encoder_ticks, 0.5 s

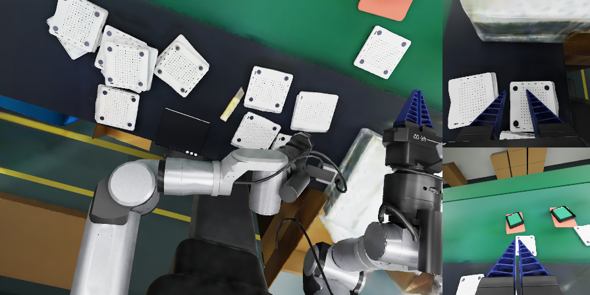R joints -17 -12 -3 -123 -12 75 -79, 504 -227 218, 83 8 -55, 1 -99 -12, 8. L joints -50 16 -67 -87 49 54 102, 260 -160 28, 0 -57 -82, -100 -5 3, 46. Camera 544 185 767, -43 -15 -89, 32 -95 0
1851,1913,2009,650,1914,2901,1154,8,1482,2230,1281,1058,2605,2664,3210,46

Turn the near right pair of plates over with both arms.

1741,1849,2015,633,1866,3209,1375,0,1513,2253,1314,970,2575,2728,3022,50
